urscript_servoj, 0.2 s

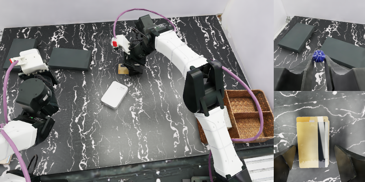R joints 26 150 136 -55 -33 -57, 484 -1 21, 3 62 -79, 100 -2 1, 72. L joints -17 77 23 54 -39 1, 374 302 171, 93 37 -2, 37 -93 -1, 19. Camera 3 18 708, 46 -6 -89, -2 -100 6
servoj([0.4519, 2.6234, 2.3701, -0.9626, -0.5841, -0.9949]) # right
rq_move(52) # right
servoj([-0.3003, 1.3449, 0.4000, 0.9444, -0.6728, 0.0151]) # left
rq_move(201) # left

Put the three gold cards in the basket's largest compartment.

servoj([0.4529, 2.6286, 2.3679, -0.9673, -0.5786, -0.9963]) # right
rq_move(51) # right
rq_move(255) # left
